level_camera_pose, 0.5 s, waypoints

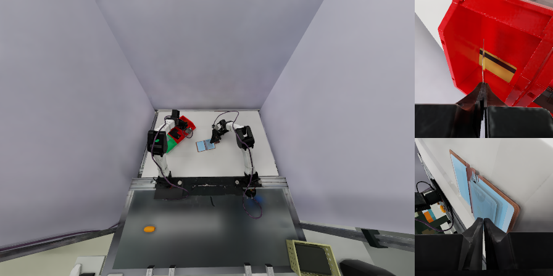R 38 928 517, -79 58 -20, 56 82 15, 0. L -226 867 672, 33 83 45, -47 56 -69, 0. Camera 954, 0 86 51, 100 0 0
R509732379421558480556582515000 L443717418533583545453556431000

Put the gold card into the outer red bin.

R512739379426564480562577515000 L444723419533582546454557432016
